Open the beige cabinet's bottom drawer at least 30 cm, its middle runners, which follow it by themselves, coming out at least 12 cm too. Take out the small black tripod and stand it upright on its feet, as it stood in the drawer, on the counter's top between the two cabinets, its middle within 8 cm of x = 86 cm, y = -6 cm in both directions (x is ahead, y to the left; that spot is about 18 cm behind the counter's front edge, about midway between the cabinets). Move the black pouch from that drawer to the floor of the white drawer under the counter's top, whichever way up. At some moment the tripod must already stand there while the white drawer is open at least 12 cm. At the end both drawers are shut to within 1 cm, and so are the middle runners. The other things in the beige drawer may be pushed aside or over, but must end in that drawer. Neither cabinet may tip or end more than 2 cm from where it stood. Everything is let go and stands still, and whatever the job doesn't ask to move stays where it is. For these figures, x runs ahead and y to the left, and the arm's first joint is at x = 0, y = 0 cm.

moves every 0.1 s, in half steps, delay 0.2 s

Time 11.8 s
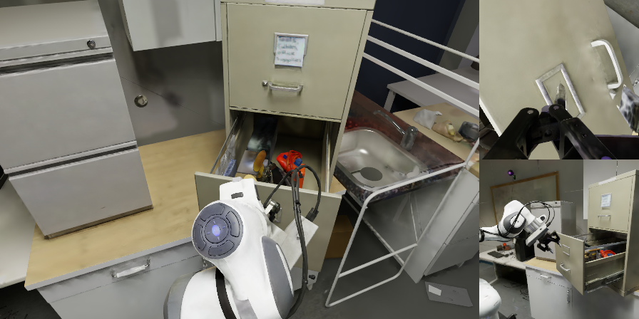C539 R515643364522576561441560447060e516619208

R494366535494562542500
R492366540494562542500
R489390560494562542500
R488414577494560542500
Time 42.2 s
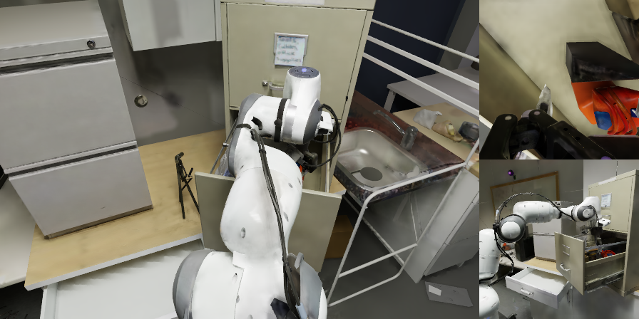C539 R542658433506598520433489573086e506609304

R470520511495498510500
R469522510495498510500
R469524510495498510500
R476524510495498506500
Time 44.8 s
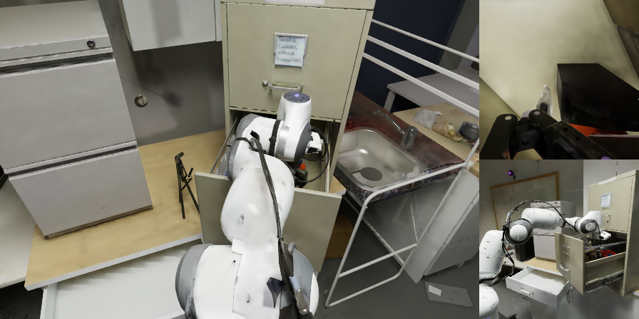C539 R537680437502599515431490572086e505614311

R504536513
R504522513
R504512513
R504508513
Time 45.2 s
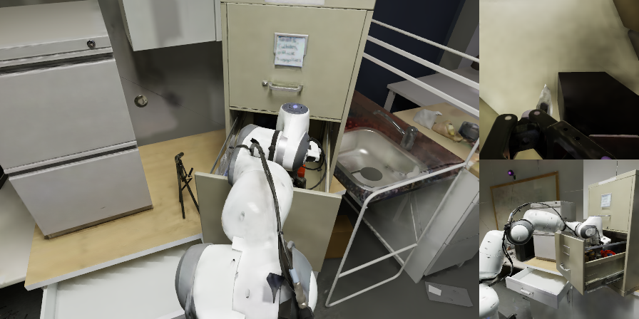C539 R537687438502599515431490572086e504614312

R506506513
R505506509
R504506507
R503504503
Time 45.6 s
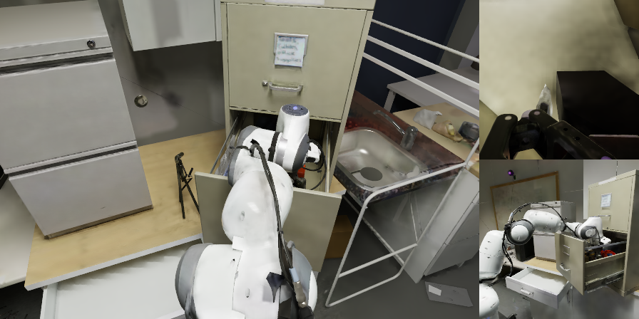C539 R537688439502599517431489572086e504615312

hold
hold
hold
R500498500500498500460
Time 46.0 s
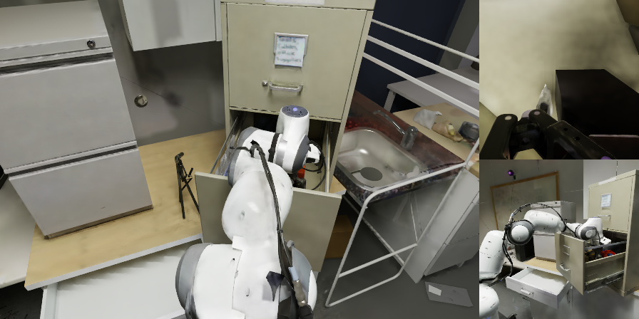C539 R538689439502598517431489572086e504615312

R500498500500498500460
R500498500500500500460
R500498500500500500460
R500498500500500500460
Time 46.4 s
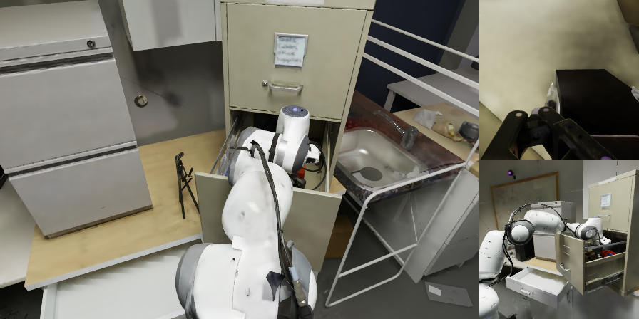C539 R538689439502598517431489571069e504615312

R501502497500500500460
R499502498498500501460
R499502498498500501460
R499502498498500501460
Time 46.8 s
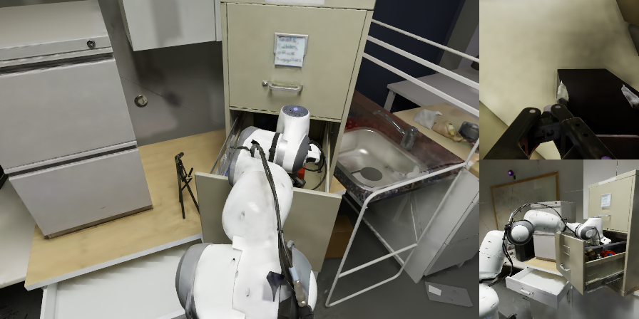C539 R538688439502598518431489571056e504615312

hold
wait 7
R499492498
R499482498
R501470483500498500490
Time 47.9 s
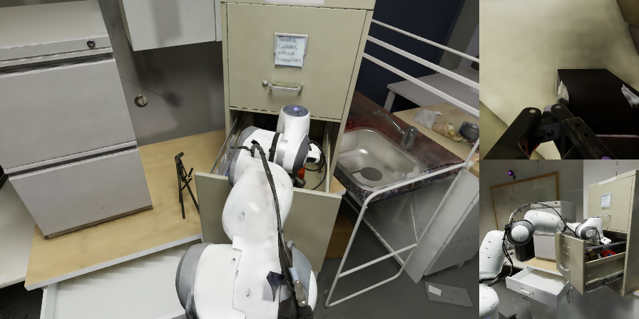C539 R538688439502599517431489571056e504615312

R505456469
R500426454507488496490
R495398437511478495490
R489358437515468493490
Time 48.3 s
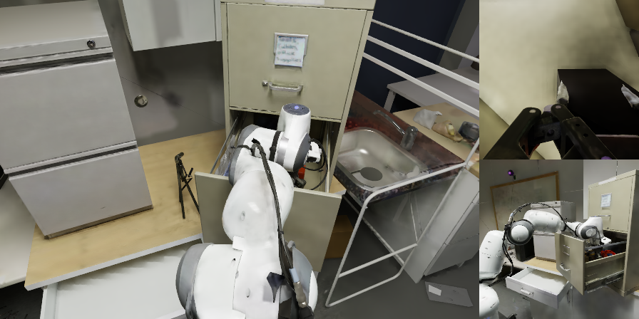C539 R538687438501599515430490571056e505614311

R481330439515464493490
R476312449516462491490
R474306458515460489490
R472304463518458484490
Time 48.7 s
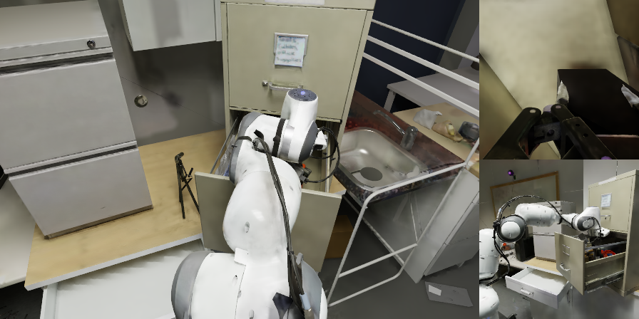C539 R537669432499598521420487559056e505608302

R471306467521458479490
R469310468523456472490
R467312466524456469490
R462312464525454467490
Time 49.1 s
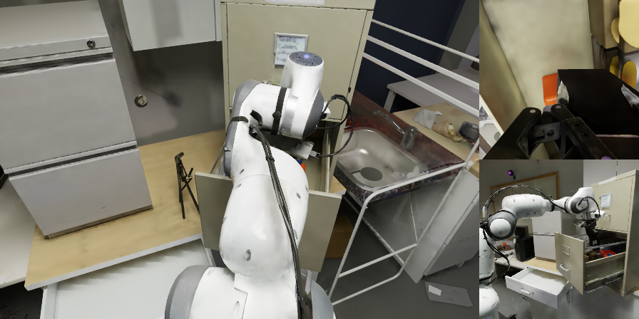C539 R532641427498596529409487539056e506604293

R458312461525454467490
R440330456521450460490
R421346453517446455490
R393388454510444451490
